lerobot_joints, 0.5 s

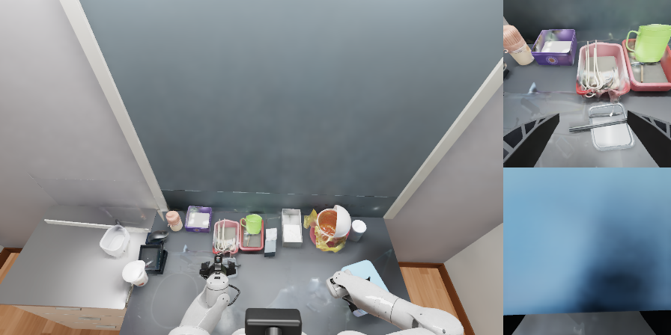R joints -34 -16 -8 -114 145 -36 -68, 296 -374 63, 12 -37 -92, -95 -32 0, 89. L joints 105 -63 -70 -130 -56 49 61, 386 203 149, 69 12 -72, 9 -99 -9, 89. Camera -61 47 1329, 65 2 -76, 3 -100 1
{"right_j1.pos": -34.2, "right_j2.pos": -15.6, "right_j3.pos": -8.0, "right_j4.pos": -113.5, "right_j5.pos": 144.9, "right_j6.pos": -35.9, "right_j7.pos": -67.5, "right_grip.pos": 99, "left_j1.pos": 104.9, "left_j2.pos": -62.9, "left_j3.pos": -70.1, "left_j4.pos": -130.1, "left_j5.pos": -56.2, "left_j6.pos": 49.1, "left_j7.pos": 60.6, "left_grip.pos": 99}

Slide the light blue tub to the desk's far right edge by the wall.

{"right_j1.pos": -33.5, "right_j2.pos": -16.5, "right_j3.pos": -6.2, "right_j4.pos": -107.6, "right_j5.pos": 148.5, "right_j6.pos": -35.9, "right_j7.pos": -67.4, "right_grip.pos": 99, "left_j1.pos": 104.9, "left_j2.pos": -62.9, "left_j3.pos": -70.1, "left_j4.pos": -130.1, "left_j5.pos": -56.2, "left_j6.pos": 49.1, "left_j7.pos": 60.6, "left_grip.pos": 100}
